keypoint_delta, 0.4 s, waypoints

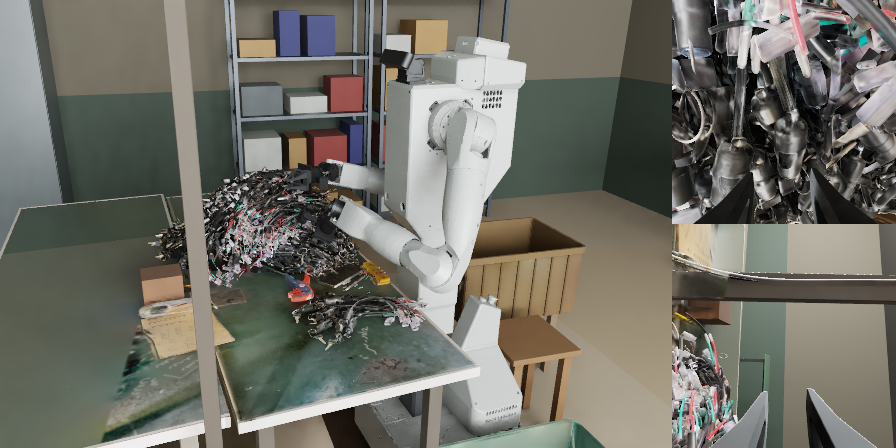R -167 578 1997, -64 2 -76, 0 -100 -2, 23. L -62 770 1955, -35 73 59, 24 -55 80, 35. Camera 881, 0 34 94, 100 0 0

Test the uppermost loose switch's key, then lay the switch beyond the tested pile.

R500500500500505500500496499 L487510515502493506498499501
